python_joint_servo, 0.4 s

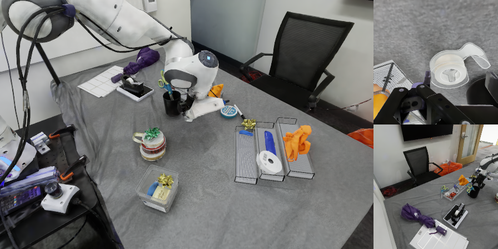R joints -21 54 5 -84 27 131 -116, 681 -126 32, 7 40 -91, -98 21 2, 74. Camera 255 -730 624, 41 62 -67, 81 -58 -4
arm.servo_j([-0.371, 0.947, 0.091, -1.468, 0.474, 2.289, -2.024])
arm.gripper.move(0.074)

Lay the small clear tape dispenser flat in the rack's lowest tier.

arm.servo_j([-0.375, 0.990, 0.107, -1.434, 0.494, 2.317, -2.025])
